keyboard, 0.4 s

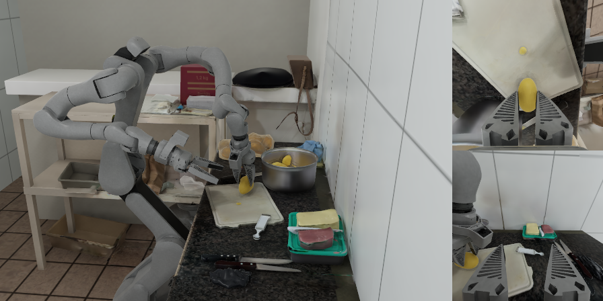R -30 641 1504, 92 36 -13, -13 -3 -99, 119. L 81 782 1755, 12 94 31, -93 -1 37, 48. Camera 847, 0 34 94, 100 0 0

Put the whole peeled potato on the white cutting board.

L> d1 z39
